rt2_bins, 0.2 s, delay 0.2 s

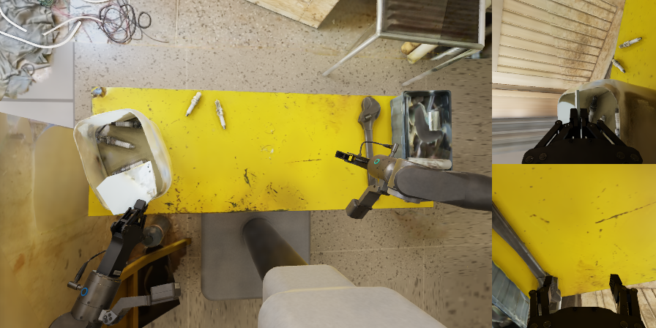R 308 -194 135, 17 -4 -98, 26 97 0, 72. L 219 339 309, 86 -36 -36, -44 -16 -89, 4. Camera 309 209 905, -2 -13 -99, -1 -99 13

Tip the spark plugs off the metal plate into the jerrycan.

0 128 128 128 128 128 128 0 124 107 132 130 116 114 255
